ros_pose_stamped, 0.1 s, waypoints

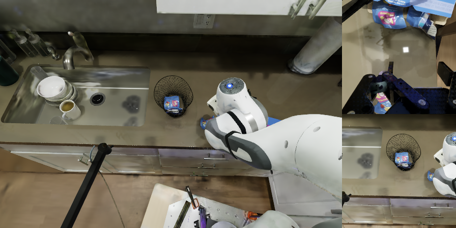R 413 82 57, 5 -24 -97, -99 -17 -1, 76. Camera 41 236 813, 45 14 -88, 29 -96 0
pose: {position: {x: 0.4126, y: 0.0820, z: 0.0574}, orientation: {x: 0.759, y: -0.639, z: 0.098, w: 0.075}}
gripper: {position: 0.0756}

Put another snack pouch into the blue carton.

pose: {position: {x: 0.4331, y: 0.1405, z: 0.0596}, orientation: {x: 0.803, y: -0.588, z: 0.071, w: 0.059}}
gripper: {position: 0.0762}
